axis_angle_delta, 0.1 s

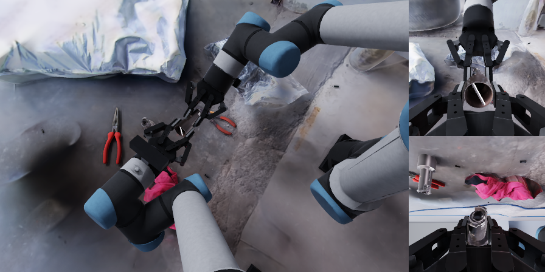R 464 -46 176, 0 90 -44, -100 0 0, 24. L 464 0 195, 0 -90 -44, -100 0 1, 37. Camera 334 71 860, 11 -14 -98, -79 -61 0

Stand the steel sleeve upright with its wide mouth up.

right position: 0.0 0.0 0.0; gripper: 0.5
left position: 0.0 0.0 0.0; rotation: 0.91 0.41 0.09 0.1; gripper: 0.0
